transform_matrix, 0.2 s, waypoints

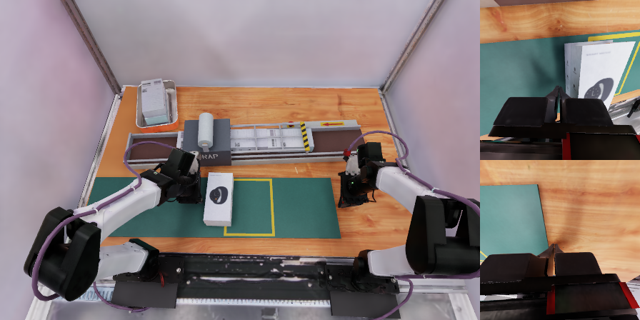R 227 -282 16, 20 16 -97, 3 -99 -15, 2. L 217 178 38, 37 -27 -89, -7 -96 27, 3. Camera -111 20 855, 50 4 -86, 5 -100 -2
right matrix: 0.979 0.026 0.202 0.227 -0.006 -0.988 0.156 -0.282 0.204 -0.154 -0.967 0.016; gripper: 0.002
left matrix: 0.924 -0.073 0.375 0.217 0.035 -0.961 -0.274 0.178 0.380 0.266 -0.886 0.038; gripper: 0.003

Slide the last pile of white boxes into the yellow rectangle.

right matrix: 0.984 0.018 0.179 0.222 -0.010 -0.988 0.154 -0.278 0.180 -0.154 -0.972 0.007; gripper: 0.003
left matrix: 0.908 -0.032 0.417 0.230 0.083 -0.964 -0.254 0.169 0.410 0.265 -0.873 0.034
